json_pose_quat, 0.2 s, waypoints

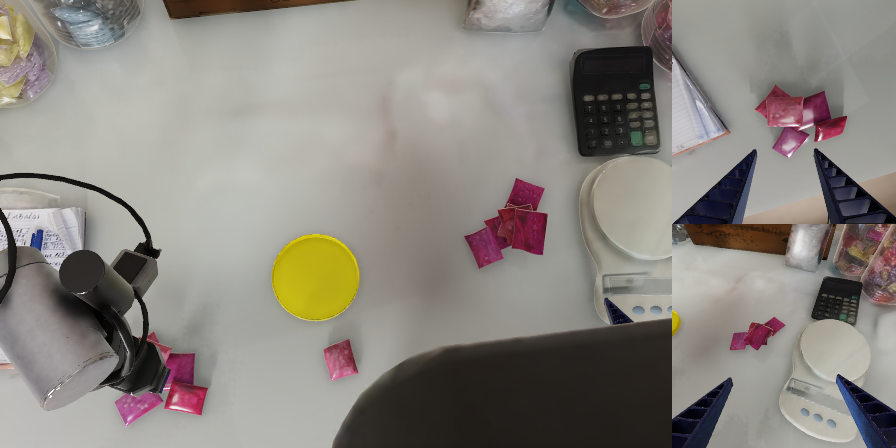R 240 -318 155, 78 21 -58, 26 -97 0, 103. L 237 272 77, 0 0 -100, -46 -89 0, 60. Camera 132 44 919, 28 -4 -96, -13 -99 0
{"right": {"position": [0.240, -0.318, 0.155], "rotation": [0.059, -0.882, -0.118, -0.452], "gripper": 0.103}, "left": {"position": [0.237, 0.272, 0.077], "rotation": [0.000, 0.971, -0.238, 0.001], "gripper": 0.060}}

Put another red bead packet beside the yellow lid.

{"left": {"position": [0.252, 0.264, 0.049], "rotation": [0.000, 0.972, -0.237, 0.002]}}
